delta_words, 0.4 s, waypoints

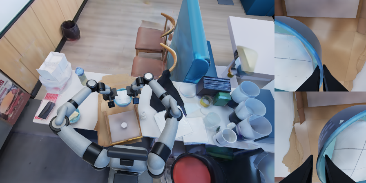R -28 996 562, -17 98 3, -97 -16 -19, 17. L -166 994 533, 16 99 6, -96 17 -23, 4. Camera 1186, 1 86 52, 100 -1 0

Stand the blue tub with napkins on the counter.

R right 1 up 6 open 4 L close 4
